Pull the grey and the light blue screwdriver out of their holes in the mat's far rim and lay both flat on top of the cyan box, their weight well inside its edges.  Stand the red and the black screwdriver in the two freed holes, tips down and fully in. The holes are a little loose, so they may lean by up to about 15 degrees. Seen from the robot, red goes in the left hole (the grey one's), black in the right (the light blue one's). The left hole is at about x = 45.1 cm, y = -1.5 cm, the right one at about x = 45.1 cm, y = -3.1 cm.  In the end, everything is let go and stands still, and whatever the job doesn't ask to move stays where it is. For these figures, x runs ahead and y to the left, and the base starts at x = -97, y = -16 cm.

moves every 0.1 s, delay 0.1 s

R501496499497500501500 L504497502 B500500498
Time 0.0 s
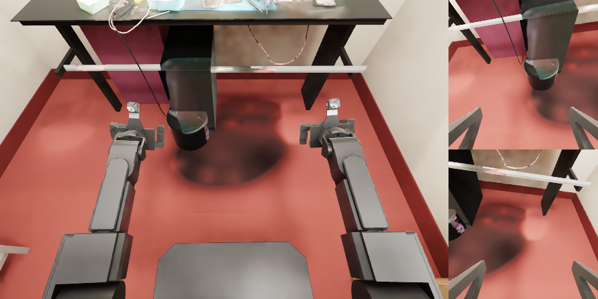C559 R576630351510554584599484499099e582606233 L434631349486554583598518505099e433606232

R501493498495501501500 L509494506501501499500
R504480499492502502491 L518486512503504498494
R505471499489502502491 L526478518505505497494
R508457501486503503484 L539467527508506496489
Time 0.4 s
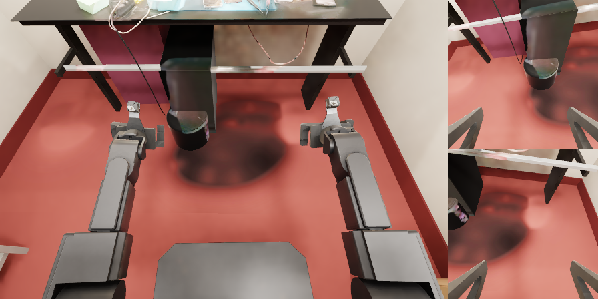C559 R575628347509569572599487500090e582606237 L436629351488554584599517504093e434606234

R511452498481504504489 L547462530508508496492
R513446500480505504482 L551460531508509495487
R513445499480505504489 L549458532509508495492
R513448498479505504481 L549459532509508495487
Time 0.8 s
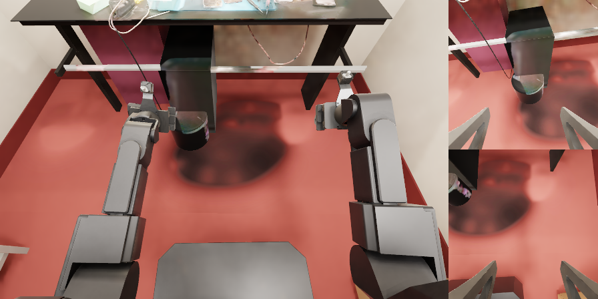C559 R574612344499590544600503495066e592595252 L451616362498546589599511497076e439605243

R524452493475499494488 L551461531508509495492
R521457484468502498482e594328574 L550462530508509495487
R525456478464506499490e558335562 L549465530507508496492
R536458477466509497487e535357542 L550467529506508496487
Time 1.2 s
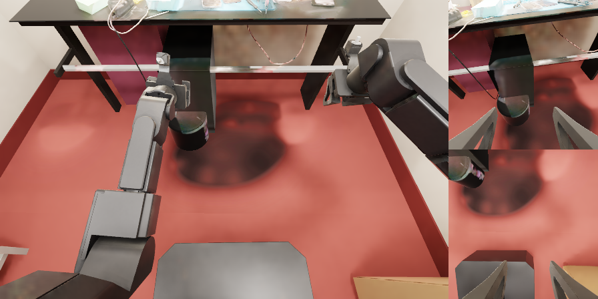C559 R572598343494598517600506501042e622557274 L467601373509535593599507488059e445603255

R541459484472510495494e518383526 L551466530507509496492
R534471495484508495494e506427512 L550465530507509495487
R520486501493505496500 L549467529506508495492e512480538
R508500498496502499500 L548468528506508496487e510478538
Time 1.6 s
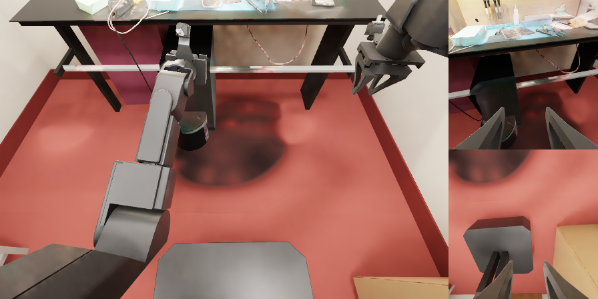C559 R581585338498600491600501492033e627524284 L484587385521524595598501479042e451598268

R506501500 L548469527506509499492
R505498503e499484502 L540475523505507497491
R505498503e498480503 L537479519504506497500
R509496504501502497500 L526489512502505499495
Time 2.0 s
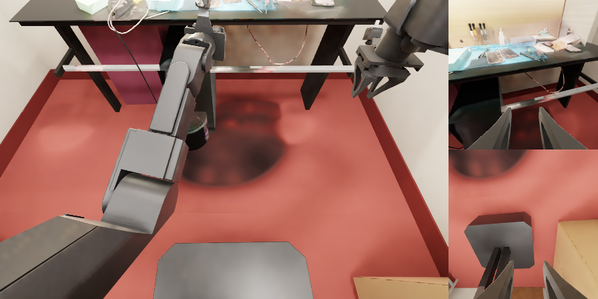C559 R581586338499599489600500493033e627521285 L497576394529515595596500471029e454591279

R505500501 L520492509501504500500e498486516
R502503499 L512495505e495491511
R501503499e499490501 L509497502501502503500
R500502499e498490502 L499500502
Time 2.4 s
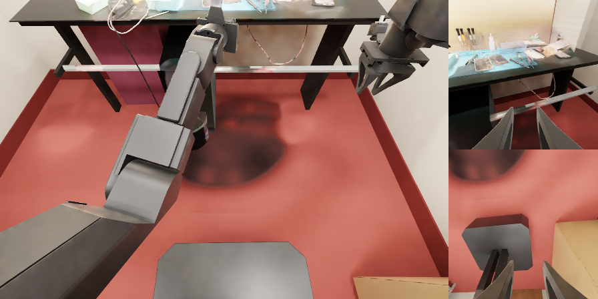C559 R582586338497599488600502491033e627519285 L503574396533514593594498467026e455588283

R502497501
R499497502
hold
hold
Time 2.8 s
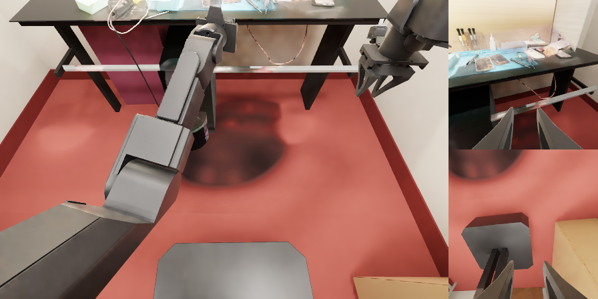C559 R582586338499599489600500491033e626517286 L503574396533514593594499467026e455588283

L501499501
L501498501
hold
hold
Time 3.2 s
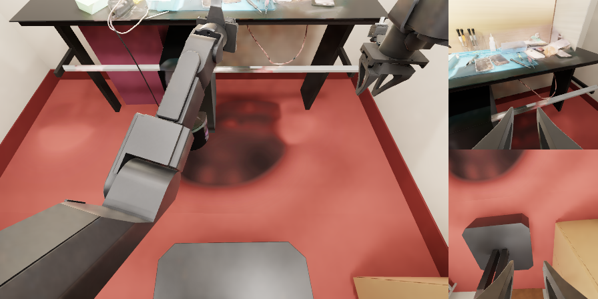C559 R582586338499599489600500491033e626517286 L503574396533514593594499467026e455587284

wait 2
B505501500
B509502500
B514504500
B518505500
B520506500
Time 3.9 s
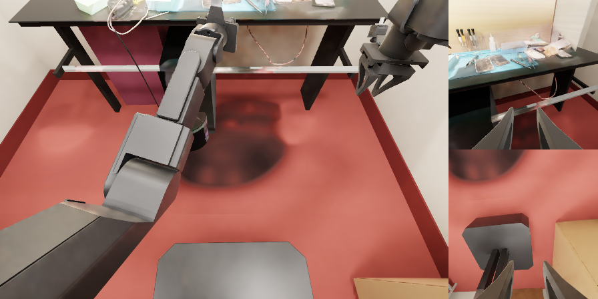C559 R584589337499599489600500491033e629520284 L505577395532514594595500467026e457591282

B520506500
B520506500
B520506500
B520506500
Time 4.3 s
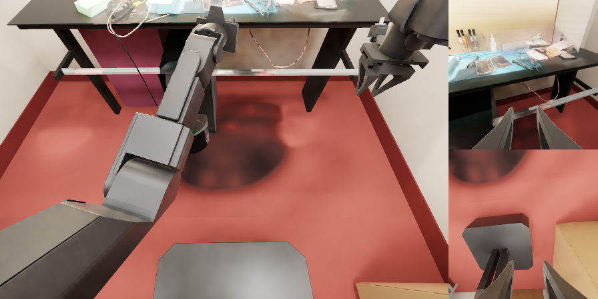C559 R582581337499599489599500490033e626512284 L504569395533514593594500466026e454583283

B520506500
B520506500
B520506500
B520506500
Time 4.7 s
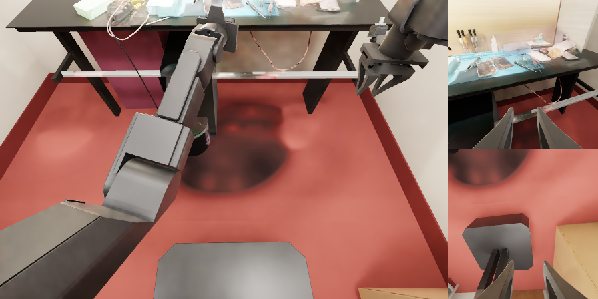C560 R578589338498599489599500490033e622520285 L500577397534514593594500466026e450591285

B520506500
B520506500
B520506500
B520506500
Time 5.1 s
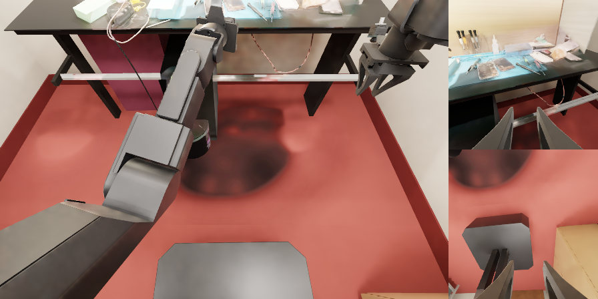C560 R579580338499599489600500490033e623511286 L500568397533514593594500467026e452582284

B520506500
B520506500
B520506500
B520506500
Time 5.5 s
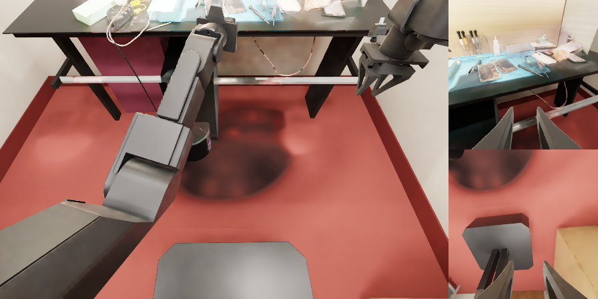C560 R582586338499599489600500490033e626517285 L503575396533514593594500466026e454588284

B520506500
B520506500
B520506500
B520506500
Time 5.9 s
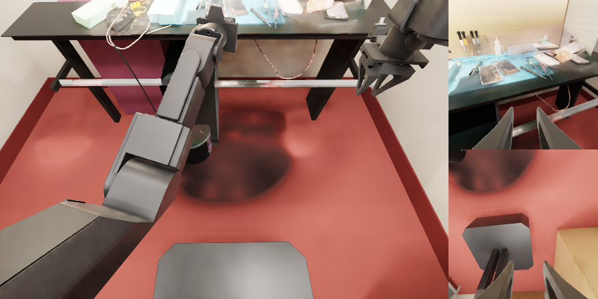C559 R582586339499599489600500491033e626517286 L503574397533514594594500467026e455588284

B519506500
B519506500
B519506500
B520506500
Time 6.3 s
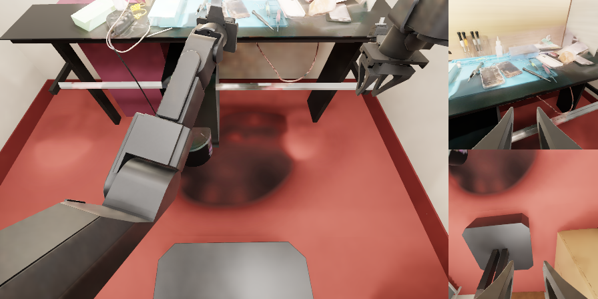C560 R581585339498599489599500490033e625516286 L503573398534514593594500466026e453586286

B520506500
B520506500
B520506500
B520506500
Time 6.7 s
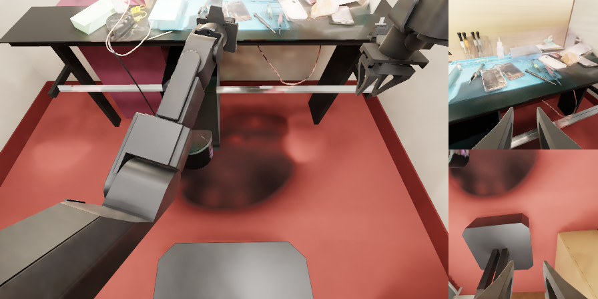C560 R578583336499599489600500490033e622514284 L499571395533514593594500467026e450585283

B520506500
B520506500
B520506500
B520506500
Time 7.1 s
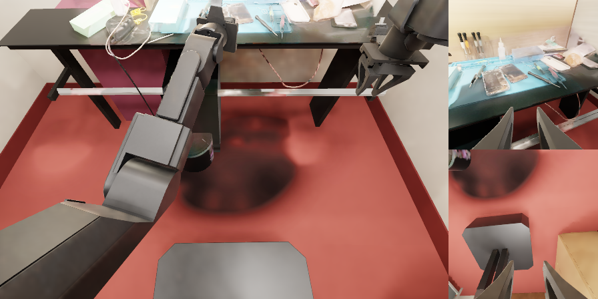C560 R579587342499599489600500490033e623518289 L500575400533514593594500467026e451589288

B520506500
B520506500
B520506500
B520506500
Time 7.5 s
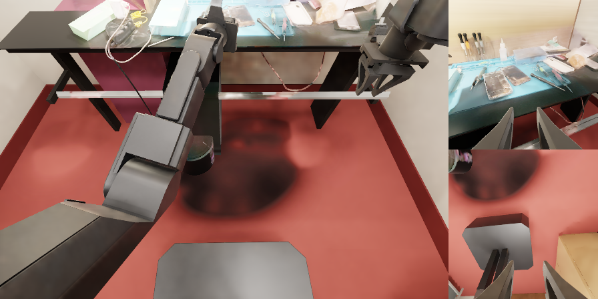C560 R581585339499599489600500491033e625516287 L501573397532514594595500467026e454587285

B520506500
B520506500
B520506500
B520506500
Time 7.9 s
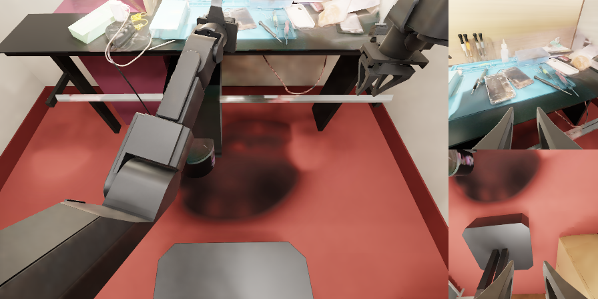C559 R581585339499599489600500491033e626516287 L502573397532514594595500468026e455587284

B520506500
B520506500
B520506500
B519506500
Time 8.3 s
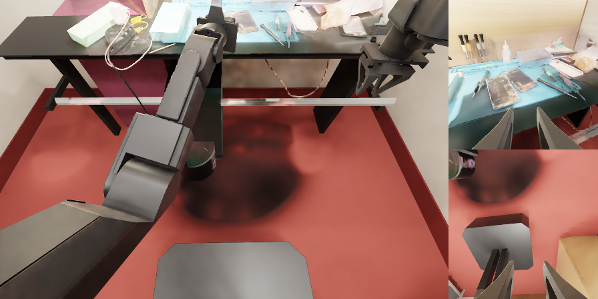C560 R583587337499599489600500490033e626518284 L504575396533514593594500467026e455588283

B519506500
B519506500
B520506500
B520506500
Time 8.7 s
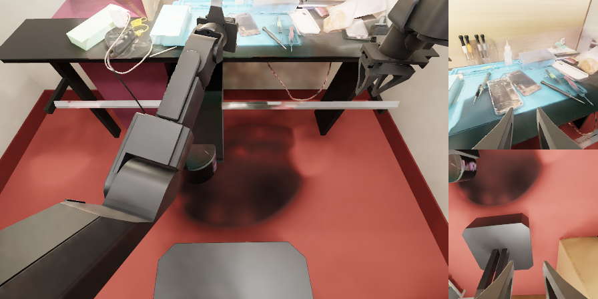C559 R582589338499599489600500491033e626520286 L503577396533514594594500467026e455591284

B520506500
B520506500
B520506500
B520506500
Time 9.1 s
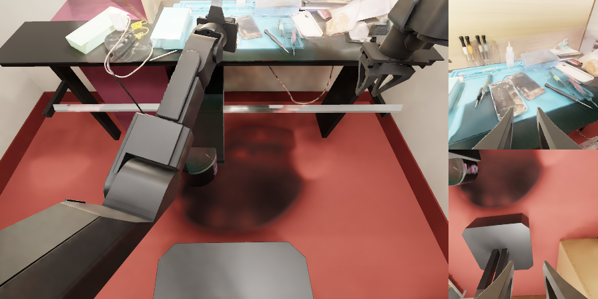C560 R581589338498599489599500489033e624520284 L503577397534514593594500466026e453590285

B520506500
B520506500
B520506500
B520506500
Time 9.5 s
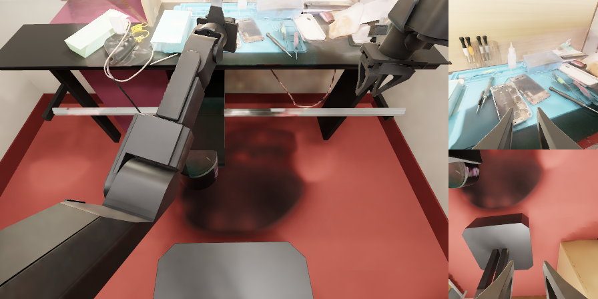C560 R581587338499599489600500491033e626518285 L502575396533514594594500467026e454588283

B520506500
B520506500
B520506500
B520506500
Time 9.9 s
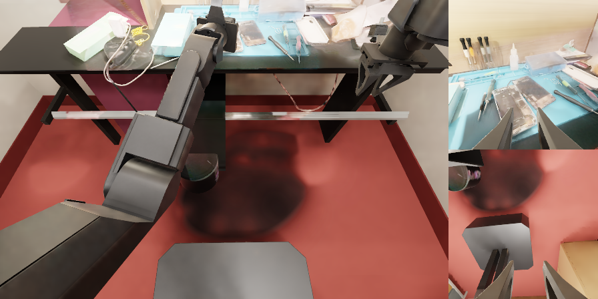C560 R582585338498599489599500489033e625516285 L504573397534514593594500466026e454587285

B520506500
B520506500
B520506500
B520506500
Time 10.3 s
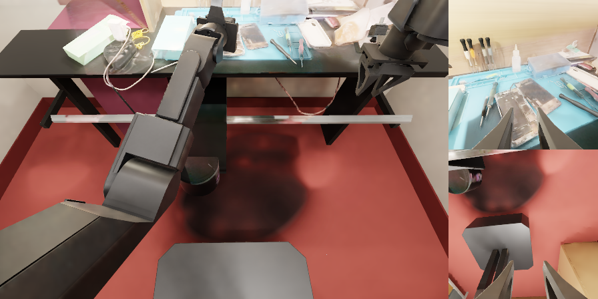C560 R580586337498599489599500489033e623517284 L502574396534514593594500466026e452587284

B520506500
B520506500
B519506500
B519506500
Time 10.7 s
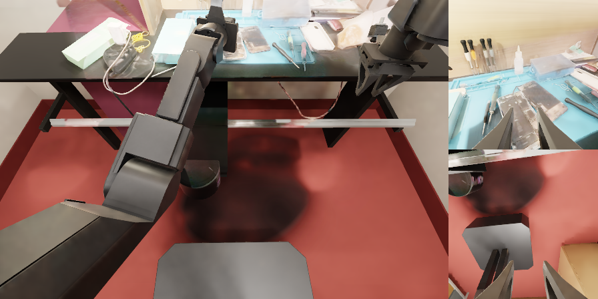C560 R581585338499599489600500491033e625516286 L502573396533514594594500467026e454587283

B519506500
B520506500
B520506500
B520506500
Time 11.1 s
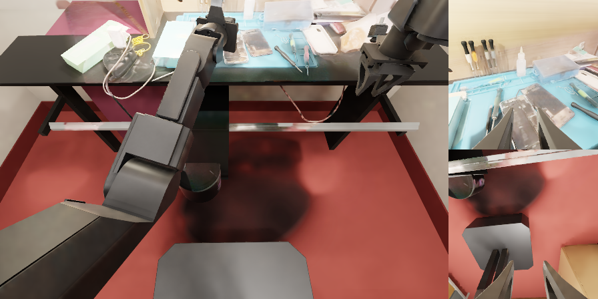C560 R580585336499599489600500490033e623516284 L501573395533514593594500467026e452587283

B520506500
B520506500
B520506500
B520506500
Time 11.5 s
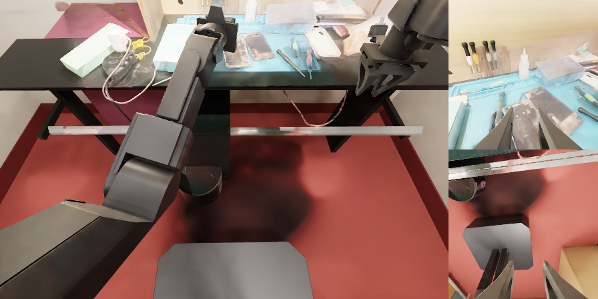C560 R581585334499599489600500490033e625516282 L503573393533514593594500466026e454587281

B520506500
B520506500
B520506500
B520506500
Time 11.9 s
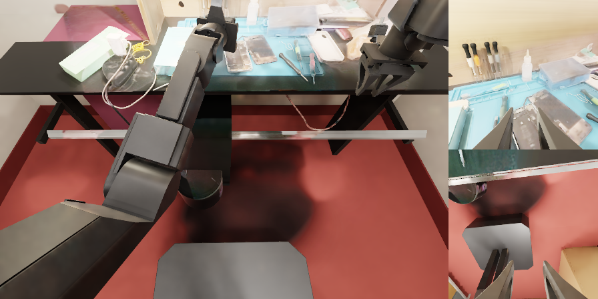C561 R581586337499599489600500490033e624517284 L502575395533514593594500467026e453588283

B520506500
B520506500
B520506500
B520506500
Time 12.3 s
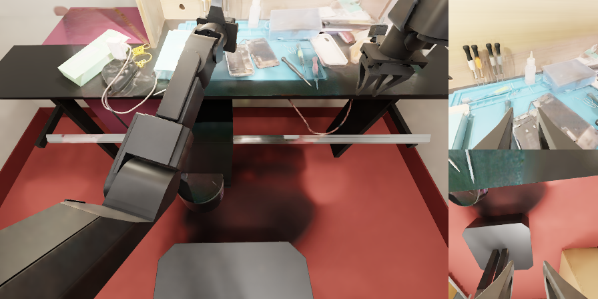C560 R581583340499599489600500491033e625514287 L502571398533514593594500467026e453585285

B520506500
B520506500
B520506500
B520506500
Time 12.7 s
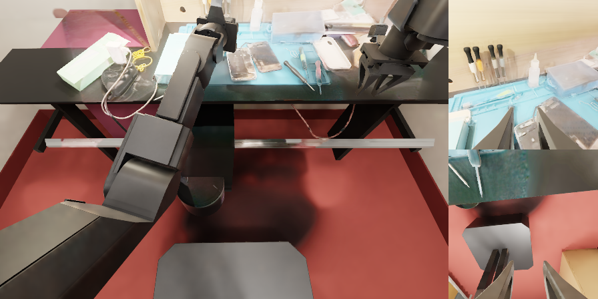C560 R580587339499599489600500490033e623518286 L501575397533514593594500467026e452589284

B519506500
B519506500
B519506500
B520506500
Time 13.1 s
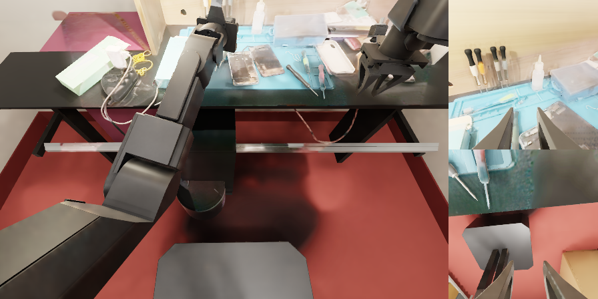C560 R581586338499599489600500491033e625517285 L502574396532514594595500467026e454587283

B520506500
B520506500
B520506500
B520506500
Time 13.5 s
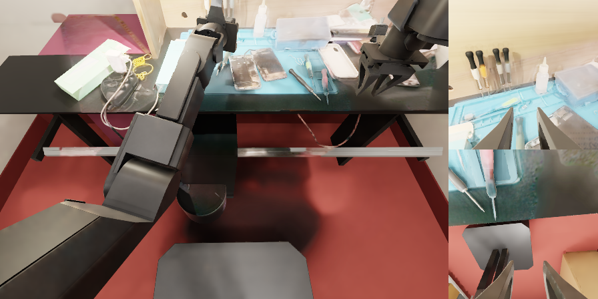C560 R581585339499599489600500490033e625516286 L502574397533514593594500467026e453587285

B520506500
B520506500
B520506500
B520506500
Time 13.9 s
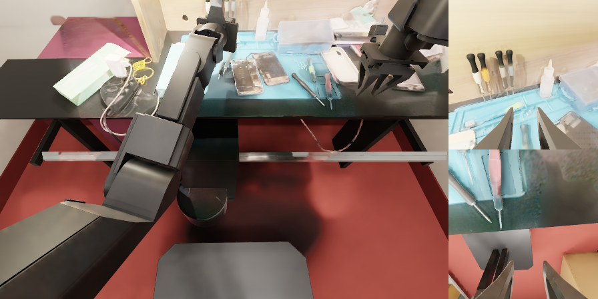C560 R578586338499599489600500491033e622517286 L499574396533514594594500467026e450588284

B520506500
B520506500
B520506500
B520506500
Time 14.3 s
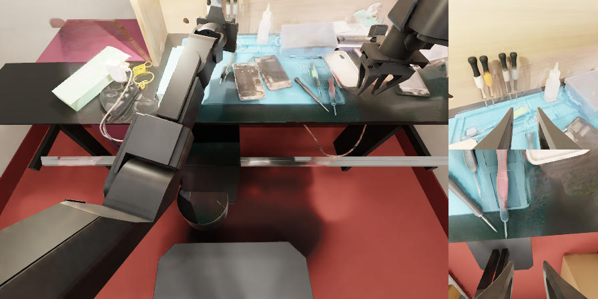C560 R583582339499599489600500491033e626513286 L503570397533514593594500467026e455584284

B520506500
B520506500
B520506500
B520506500
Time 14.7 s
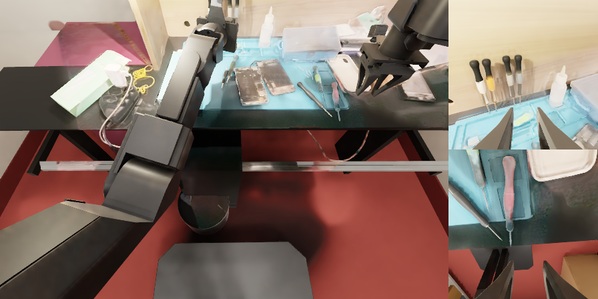C560 R581587336498599489599500489033e624518283 L503575395534514593594500466026e453588283

B520506500
B520506500
B520506500
B519506500
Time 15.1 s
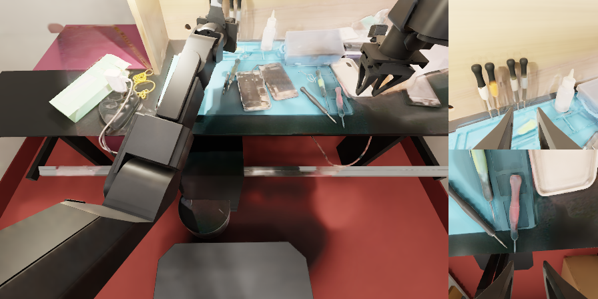C561 R581587335499599489599500490033e625518282 L502575394533514593594500466026e453589282

B515505500
B510504500
B505502500
hold
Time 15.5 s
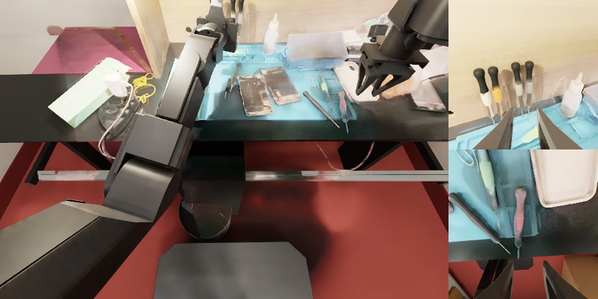C560 R579584337499599489600500491033e623515285 L500572395533514594594500467026e452586283

hold
hold
R499503500 L500501504500500499500
R498507500 L501501507
R495515500 L503502517499500497500
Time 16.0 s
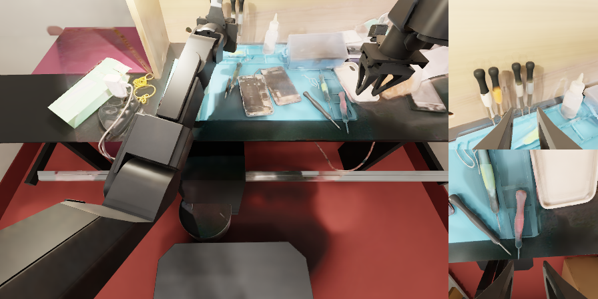C560 R579584338499599490600500491033e623515285 L500573396532514594595500467026e452584284

R491524498e491502510 L504498525500500494500
R488529498498501500494e489503513 L504499529499500494500e502475525
R493526500499500498494 L506502528499501494500e501473525
R493517503 L505505520
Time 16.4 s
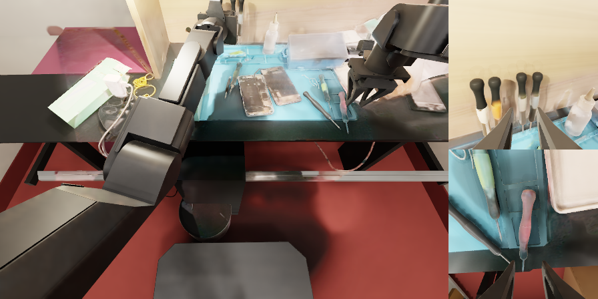C560 R576593338499600490600500490027e620517288 L502571406534508594594492466026e453579290

R495516498 L503508514498500499500
R496508499 L502506506
R497503501 L503502502
R497502501 L505496500
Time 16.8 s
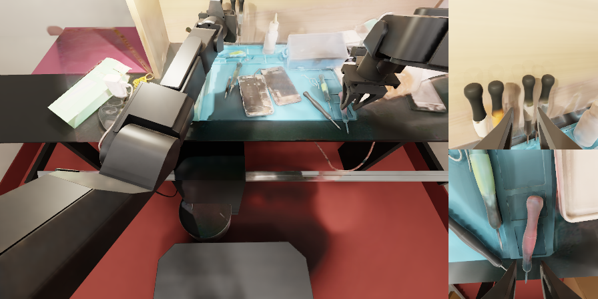C560 R575596337499599489600500490027e619519289 L500575409533510594594491467026e453574294

R497502501 L505495500
R497502500 L505495500
R497502500 L504495501
R498502500 L503496501
L502497501
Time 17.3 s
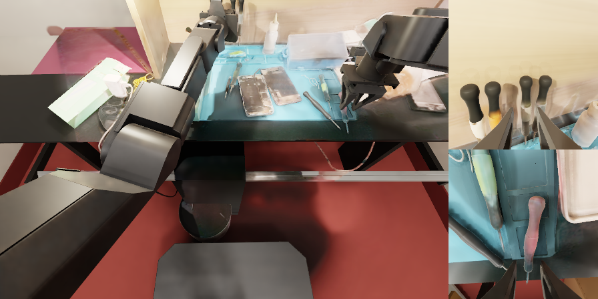C560 R575597337499599489600500490027e619519289 L501573409534510593594491467026e453574294

hold
hold
hold
hold
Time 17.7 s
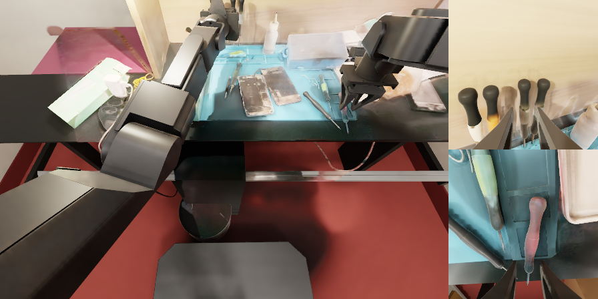C560 R575597337499599489599500490027e619519289 L502573409534510593594491467026e453574294

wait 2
R500501499 L500501501
R501503497 L500501503
R501505496 L501501505
R501506494500501500500 L502501507
R501505495 L502501506
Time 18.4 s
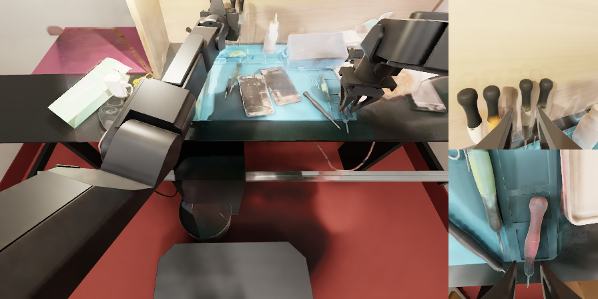C560 R575599337499599489599500489027e619520289 L502574411534509594594491467026e454572295

R500505495e500497500 L501503506e497489508
R500505496e499496501 L502502506e497488509
R504504497 L501502505500501504500
R502500500 L497502507
